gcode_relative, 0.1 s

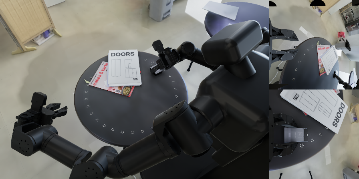R 465 -170 14, 42 -8 -91, -18 -98 0, 53. L 538 445 140, 40 -58 -71, -88 -46 -12, 31. Camera -59 484 981, 43 -38 -82, -66 -75 0

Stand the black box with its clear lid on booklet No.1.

T1 G91 G1 X0.1 Y2.7 Z11.0 A0.0 B0.4 C1.3 S42.6
T2 G91 G1 X0.0 Y0.0 Z0.0 A0.0 B0.0 C0.0 S32.0
